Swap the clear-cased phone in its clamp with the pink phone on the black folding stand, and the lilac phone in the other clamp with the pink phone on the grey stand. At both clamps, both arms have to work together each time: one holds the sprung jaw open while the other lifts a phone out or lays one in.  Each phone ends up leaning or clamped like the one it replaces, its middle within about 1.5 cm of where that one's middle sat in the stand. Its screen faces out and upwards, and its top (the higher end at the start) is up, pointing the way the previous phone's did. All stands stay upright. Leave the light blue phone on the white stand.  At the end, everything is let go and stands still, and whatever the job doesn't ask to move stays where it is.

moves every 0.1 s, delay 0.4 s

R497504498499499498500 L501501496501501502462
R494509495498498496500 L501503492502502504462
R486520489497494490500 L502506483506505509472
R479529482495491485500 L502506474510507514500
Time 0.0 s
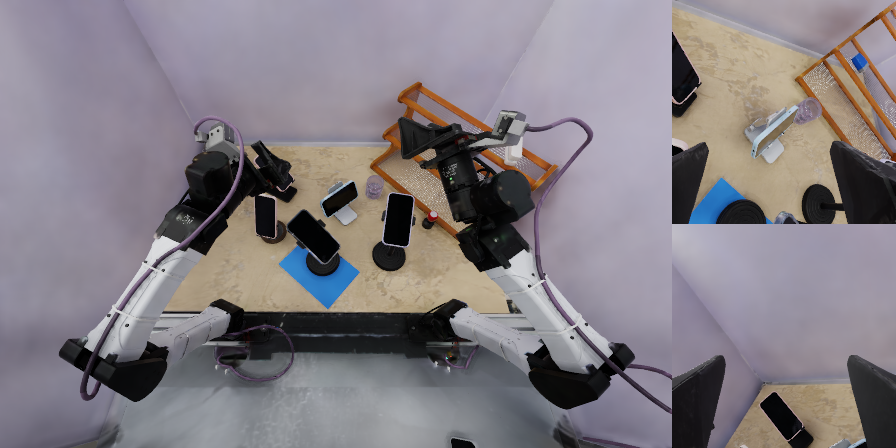C561 R540584355475463589577548542089 L462626359525530592585447494089

R482525484496492486500 L501501479510506512500
R481527482496492484500 L499497479513505514500
R480531482496492483500 L497497480514505516500
R481530484496492484500 L497500483512504515500
R480533483496491483500 L499503480512505517500
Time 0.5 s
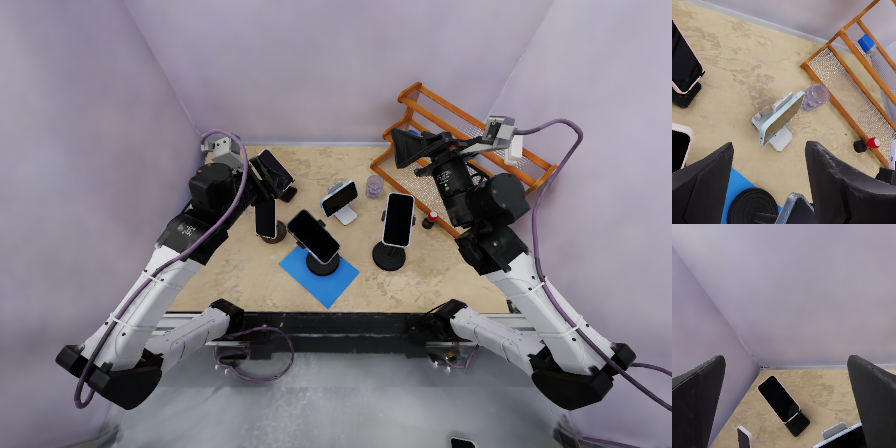C561 R536591351466470589578544544089 L464631352530530591588455486052

R480534483495491482500 L496500478513504518500
R482529484496493484500 L496500481512503515500
R480532482496492483500 L495502480512503516500
R481534482495492483500 L492504480512502517500
R485529485496493485500 L493504483510501515500
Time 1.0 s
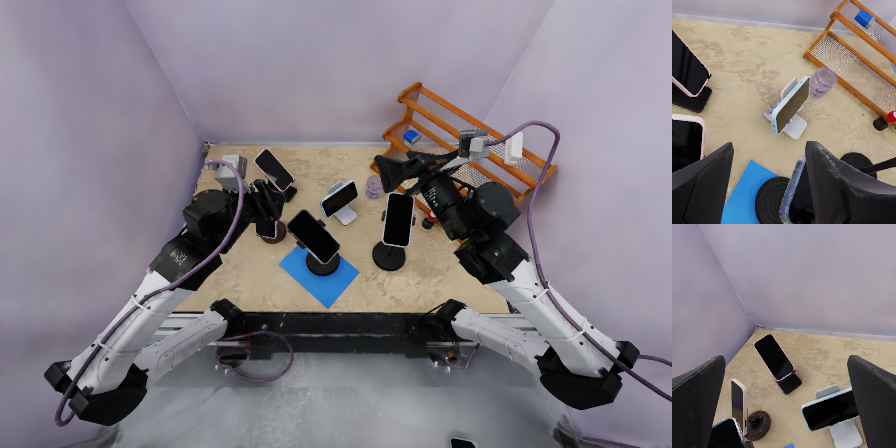C561 R530599347455481587580534549089 L464631344533524591592470475052

R485532485495493484500 L495504479511503515500
R484534485495493483500 L493506479511502517500
R485530486496494485500 L492507483509501515500
R482532485495493484500 L494508481510502516500
R483533485495493484500 L493509482511502516500
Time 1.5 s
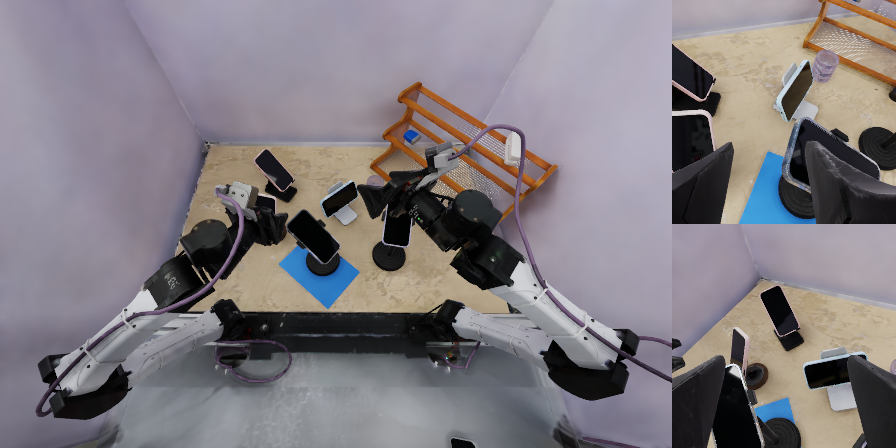C561 R521610339442496581579523557089 L465633334539519590592489462052

R485528488496495486500 L493511485509501514500
R484528486496494485500 L496510484510503514500
R483528485496493485500 L496510486511503514500
R487520487498494488500 L496510489510502513500
R485519486497493487500 L498511489510504513500
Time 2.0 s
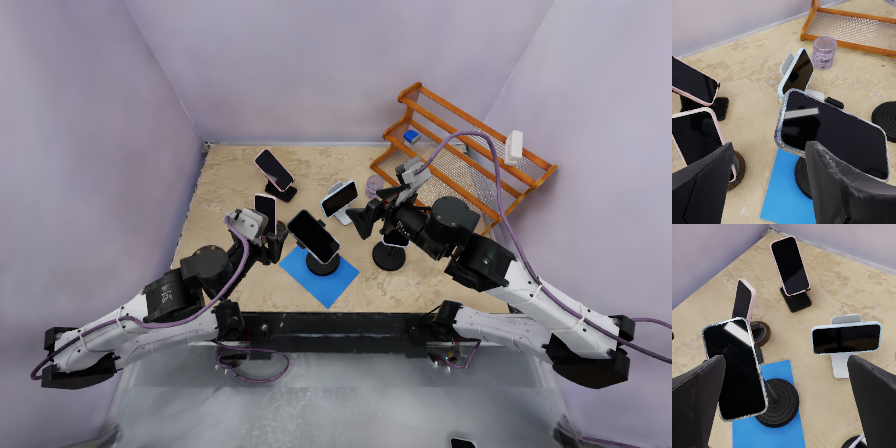C561 R513623332433515572574513566089 L468638323548515587586510451052

R483519485497493487500 L497511493511503513500
R485514487498494489500 L497510495510502510500
R484515488498494490500 L499513497510504510500
R486513491499495491500 L499512500510503508500
R485509493500495493500 L499512502509502508500
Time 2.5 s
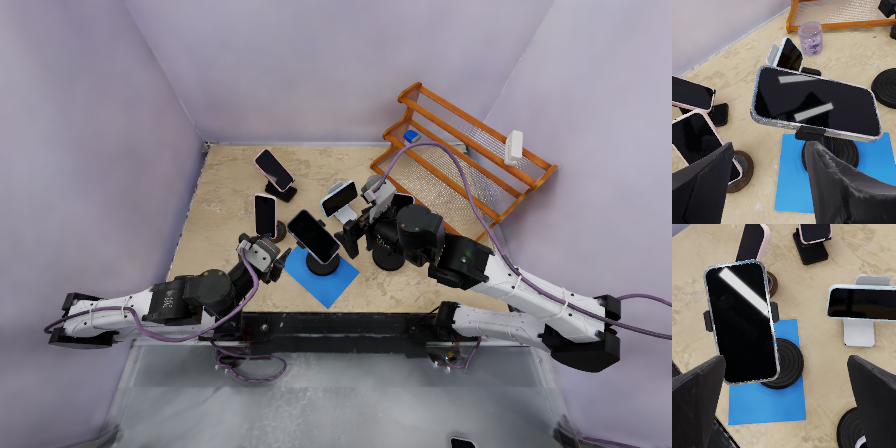C561 R507636327431532564569506572089 L468642317553514584580527446052

R484508496501496495500 L501511502507502505500
R487504499501498498500 L502507503505501503500
R488500501 L502506502504501501500
R489498502 L502504502503501500500
R488497503503499502500 L502503502
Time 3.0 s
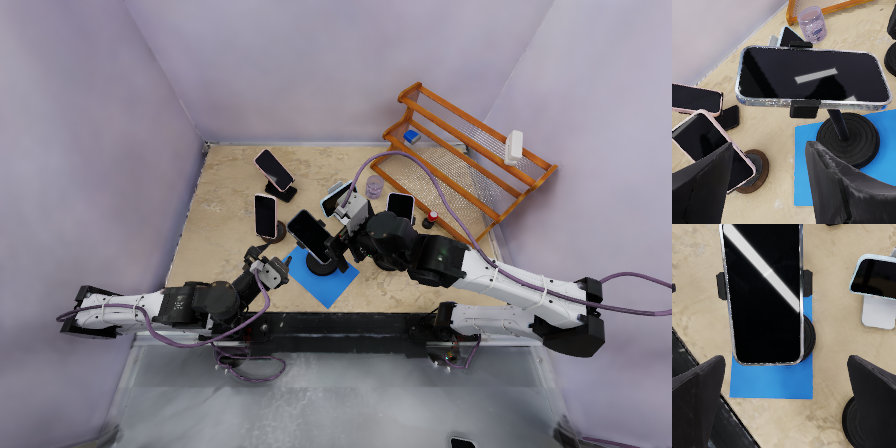C561 R501647321432548555563499578089 L469651316556513582571544445052

R489496503503500503500 L501501502
R489498504503500503500 L501501502
R489498504503500503500 L501502502
R489499504503500503500 L502503502
R491499504503500503500 L502501502
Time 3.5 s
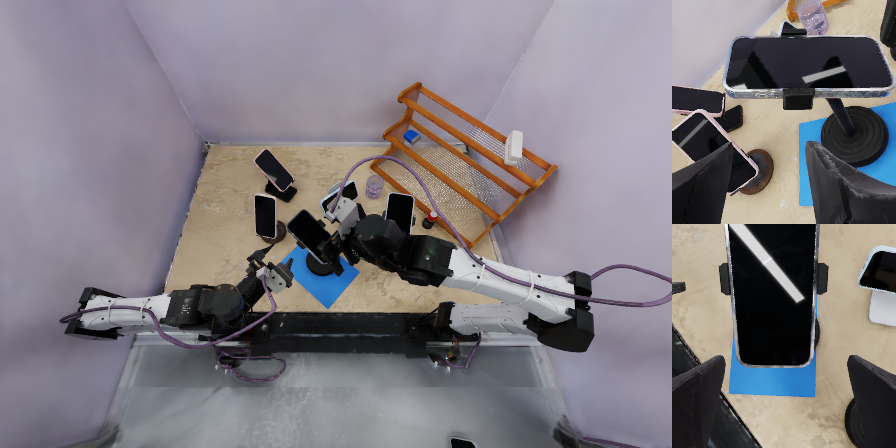C561 R498651321433551554562498579089 L469655316556512582569548446052

R493498503503500502500 L502498502
R494496502503500503500 L501496501
R494494502503500503500 L501495501
R495495502503500503500 L501496501
R495495502503500502500 L501496501
